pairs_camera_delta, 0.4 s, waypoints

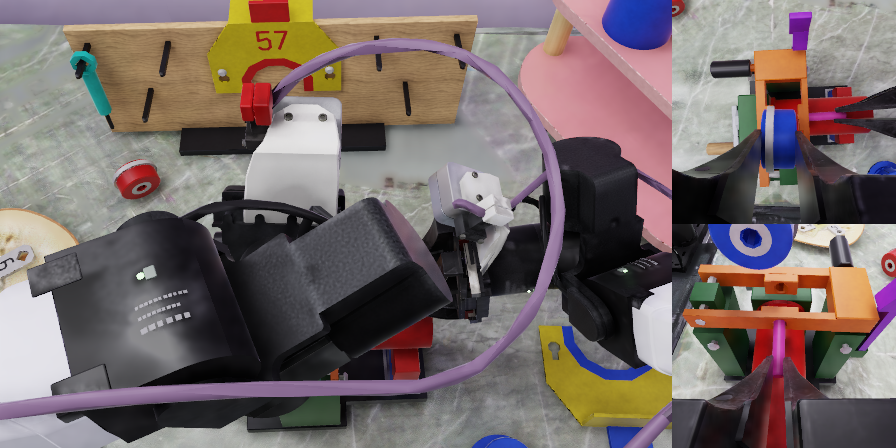R 43 63 593, -98 13 12, -5 -87 49, 9. L -34 35 505, 2 -36 93, 100 3 -1, 28. Camera 706, -1 -51 -86

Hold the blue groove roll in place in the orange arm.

R: position x=+0 y=+0 z=+0 rotation rx=+0.1 ry=-0.1 rz=+0.0 grip=-9 | L: position x=+8 y=-9 z=+15 rotation rx=+1.6 ry=+0.3 rz=-3.1 grip=-12
